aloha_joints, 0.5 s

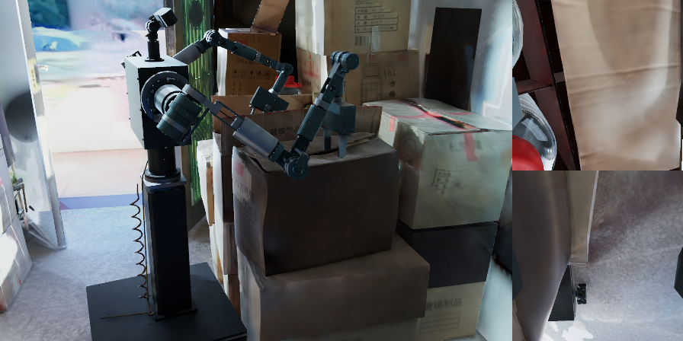R joints -39 70 93 -99 18 150 -2, 474 -425 1018, 1 -2 -100, 0 -100 2, 80. L joints -32 96 87 -56 -8 -99 -79, 470 214 943, -54 -7 -84, -81 30 50, 80. Camera -295 -1652 1468, 35 87 -34, 93 -38 0
[-0.564, 1.669, 1.515, -0.971, -0.133, -1.723, -1.373, 1.00, -0.678, 1.225, 1.625, -1.733, 0.310, 2.626, -0.034, 1.00]

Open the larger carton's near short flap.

[-0.524, 1.656, 1.494, -0.931, -0.103, -1.746, -1.421, 1.00, -0.678, 1.225, 1.625, -1.733, 0.310, 2.626, -0.034, 1.00]
